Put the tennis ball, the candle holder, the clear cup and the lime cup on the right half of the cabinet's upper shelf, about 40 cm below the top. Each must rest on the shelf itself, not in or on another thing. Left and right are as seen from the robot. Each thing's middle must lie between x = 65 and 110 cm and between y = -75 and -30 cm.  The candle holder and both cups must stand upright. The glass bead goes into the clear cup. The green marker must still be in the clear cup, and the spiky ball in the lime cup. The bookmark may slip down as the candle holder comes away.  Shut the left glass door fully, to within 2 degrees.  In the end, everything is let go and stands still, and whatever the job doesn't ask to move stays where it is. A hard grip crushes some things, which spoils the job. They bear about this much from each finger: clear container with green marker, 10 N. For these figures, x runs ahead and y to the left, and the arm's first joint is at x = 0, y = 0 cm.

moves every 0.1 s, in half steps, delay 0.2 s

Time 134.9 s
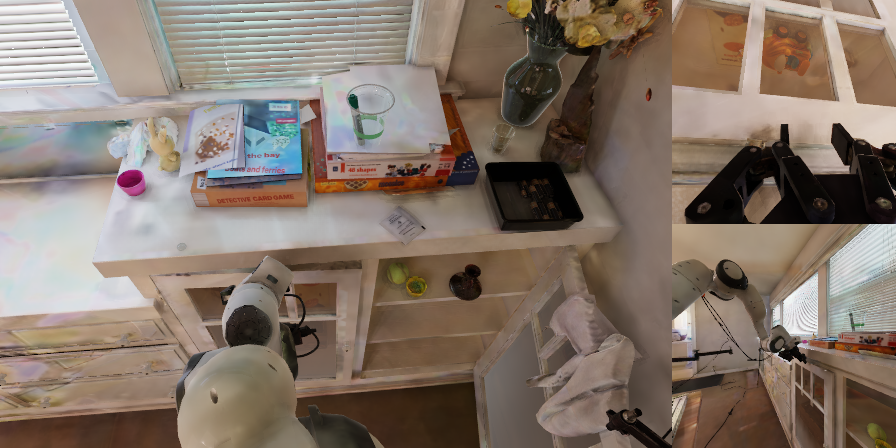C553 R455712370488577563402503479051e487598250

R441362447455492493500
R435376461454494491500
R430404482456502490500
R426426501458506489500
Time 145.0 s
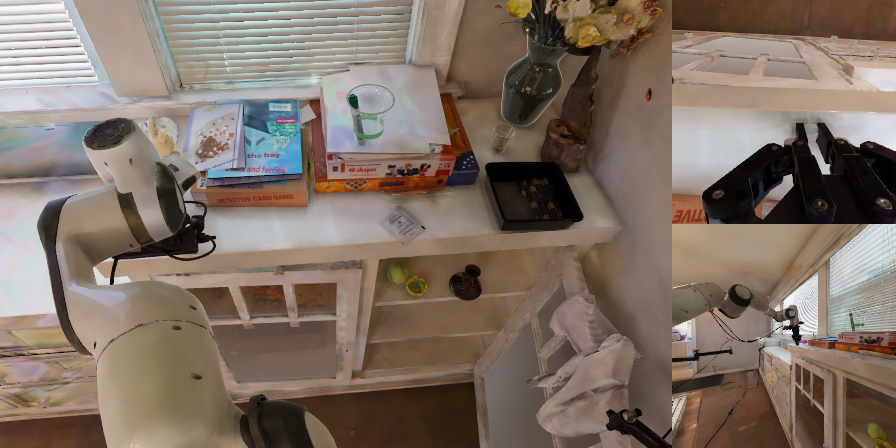C553 R421686376499599514401501487018e475619259

R604406506513502500490
R608426506515502499490
R608438505516500498490
R604444501516500498490
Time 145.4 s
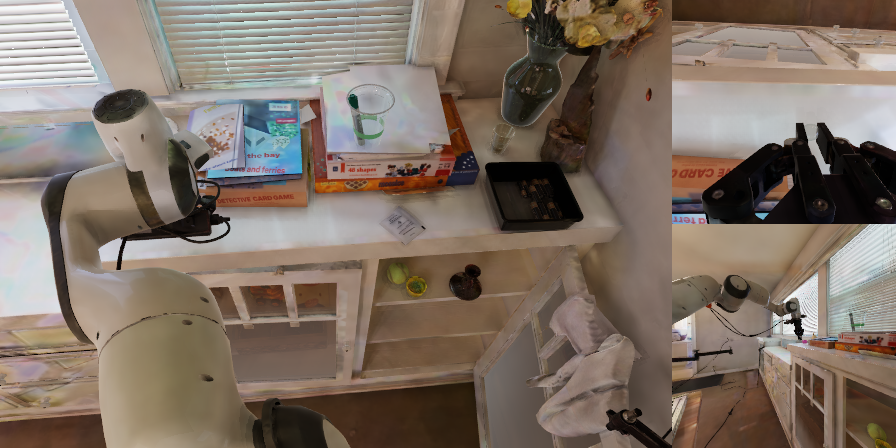C553 R430672379498598519401500488018e479610256

R601444498516500498490
R576452492512500498490
R576450494515500499490
R580446497516500498490
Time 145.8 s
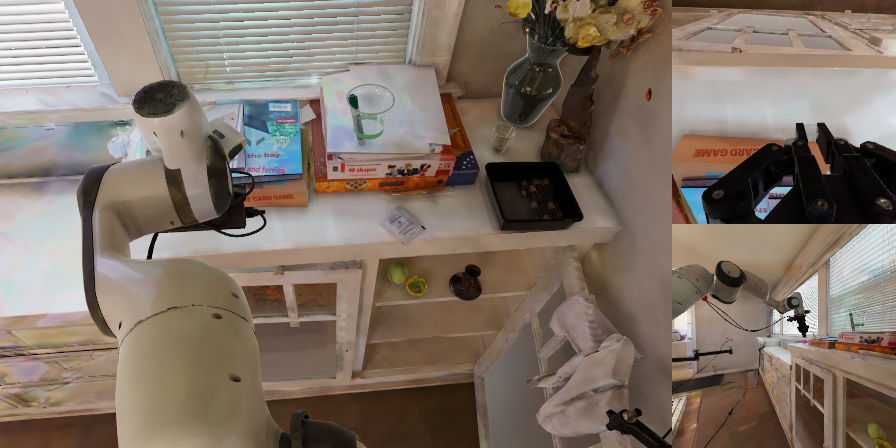C553 R444667382497597525401500489018e484600251

R591442504518500498490
R574448499514500497490
R577446501515498499490
R580442504516498498490
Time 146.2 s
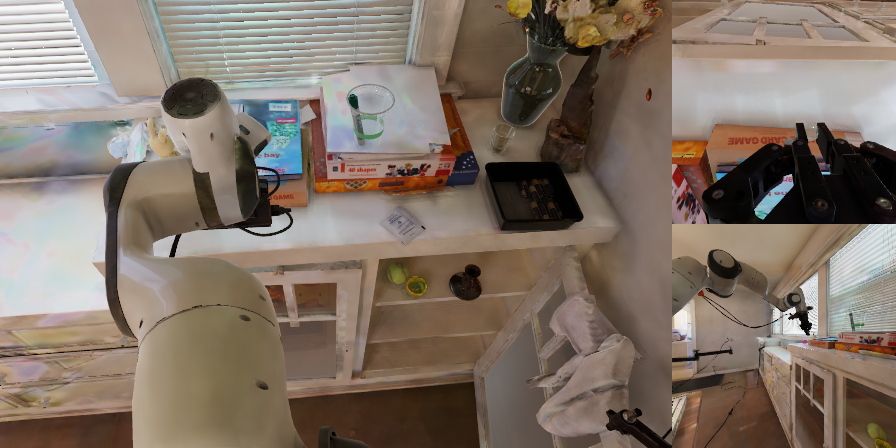C553 R454663383497595530400500490018e488594247

R590438509519500500490
R574446506516500498490
R578446504515500499490
R581444508516498498490
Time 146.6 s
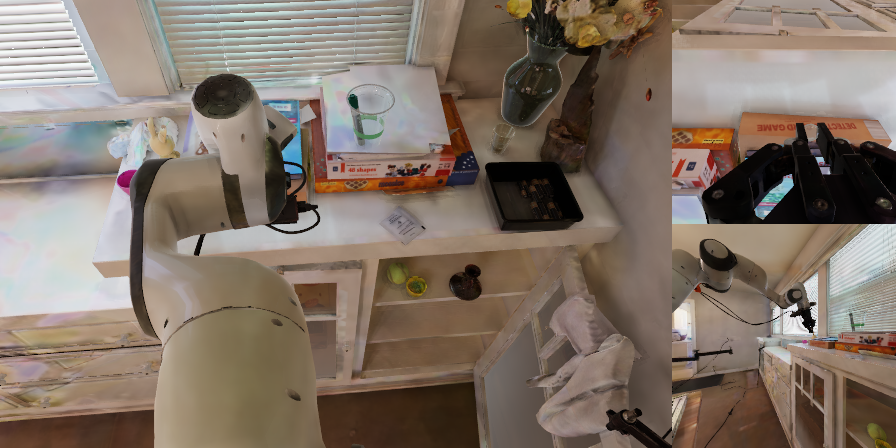C553 R464658384497593536400500490018e492590244

R593438512519498500490
R577446509516500498490
R577442509516500498490
R579438513516500498490
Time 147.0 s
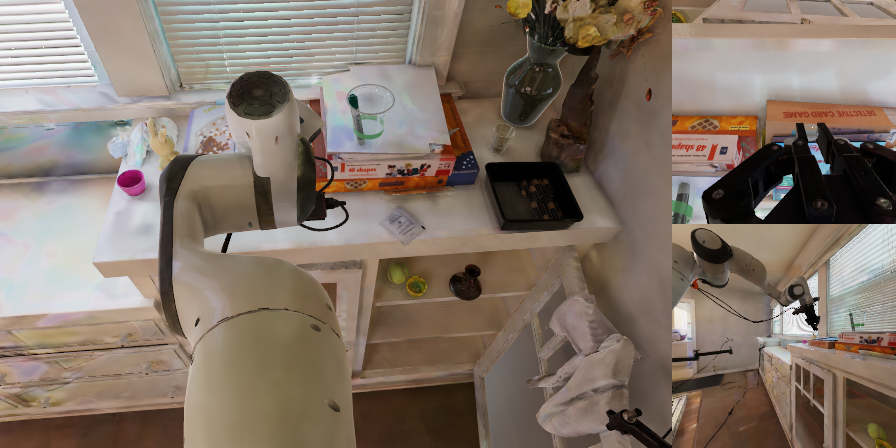C553 R475654386496591541400500491018e496586242

R587434518518500498490
R573444515516500498490
R571440522516500498490
R569436529517500500490
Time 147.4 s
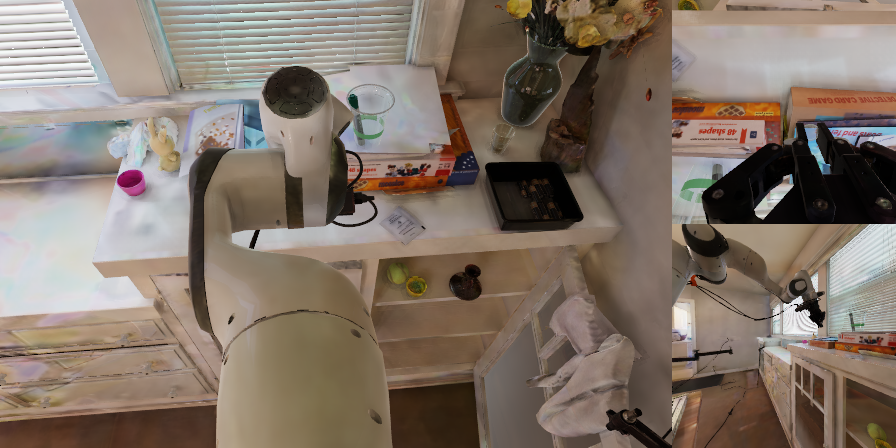C553 R485649388497589546400501492018e500584240

R575428537517502500490
R560436532515500501490
R567422553517502500490
R573408574522504501490
